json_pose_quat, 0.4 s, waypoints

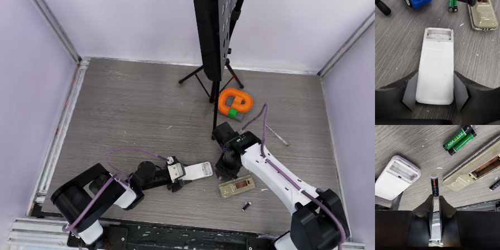R 229 -109 69, -1 2 -100, -47 -88 -1, 10. L 238 14 18, 34 -89 -29, -93 -36 1, 55. Camera 61 6 892, 40 2 -92, 7 -100 1
{"right": {"position": [0.229, -0.109, 0.069], "rotation": [0.008, -0.970, 0.244, 0.006], "gripper": 0.010}, "left": {"position": [0.238, 0.014, 0.018], "rotation": [0.340, 0.664, -0.451, 0.490], "gripper": 0.055}}

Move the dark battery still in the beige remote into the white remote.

{"right": {"position": [0.237, -0.087, 0.059], "rotation": [0.000, -0.999, 0.046, 0.003], "gripper": 0.006}, "left": {"position": [0.241, 0.020, 0.009], "rotation": [0.324, 0.678, -0.449, 0.484], "gripper": 0.016}}
